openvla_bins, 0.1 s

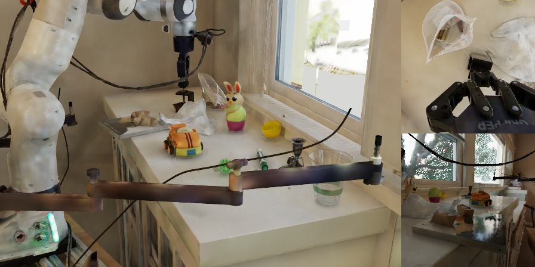R -58 -174 1724, 0 94 33, -11 33 -94, 34. Camera 515, 0 -94 -33

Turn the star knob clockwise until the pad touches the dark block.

128 128 128 128 161 140 99
